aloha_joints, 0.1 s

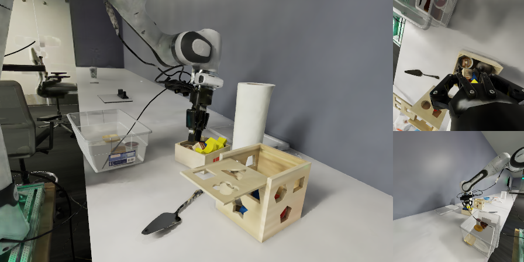R joints 11 15 -2 -110 -9 112 65, 543 57 81, -22 -18 -96, 74 61 -28, 43. Camera 209 -628 359, 42 85 -31, 90 -43 5
[0.198, 0.268, -0.034, -1.927, -0.159, 1.957, 1.141, 0.50]

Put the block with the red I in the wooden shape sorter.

[0.199, 0.272, -0.033, -1.923, -0.155, 1.960, 1.138, 0.50]
